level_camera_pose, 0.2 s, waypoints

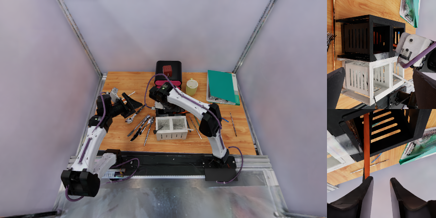R 91 759 466, 33 90 29, 7 -33 94, 20. L -168 708 441, 59 43 69, 58 -81 0, 84. Camera 943, -2 86 52, 100 2 0
R523690366533590529507467594020 L458677360559543569558419500084

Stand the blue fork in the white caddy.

R530688372533591525511470595021 L458677360559542569558419500084
